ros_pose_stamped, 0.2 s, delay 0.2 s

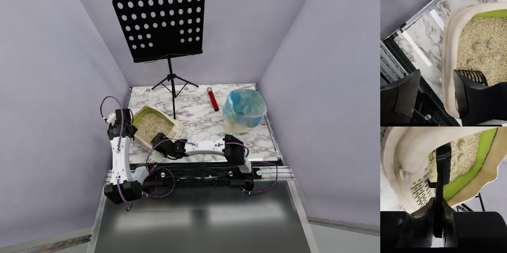R 181 198 144, 43 54 -72, 42 58 69, 12. L 194 402 213, 35 54 -77, 83 -55 -1, 57. Camera -156 27 961, 47 1 -88, -2 -100 -2
right_pose: {position: {x: 0.1808, y: 0.1985, z: 0.1445}, orientation: {x: 0.292, y: 0.881, z: 0.351, w: 0.128}}
right_gripper: {position: 0.0117}
left_pose: {position: {x: 0.1940, y: 0.4025, z: 0.2133}, orientation: {x: -0.829, y: -0.444, z: -0.297, w: 0.164}}
left_gripper: {position: 0.0567}

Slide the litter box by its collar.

right_pose: {position: {x: 0.1794, y: 0.1940, z: 0.1765}, orientation: {x: 0.306, y: 0.875, z: 0.356, w: 0.119}}
right_gripper: {position: 0.0000}
left_pose: {position: {x: 0.1941, y: 0.4025, z: 0.2133}, orientation: {x: -0.829, y: -0.444, z: -0.298, w: 0.164}}
left_gripper: {position: 0.0569}
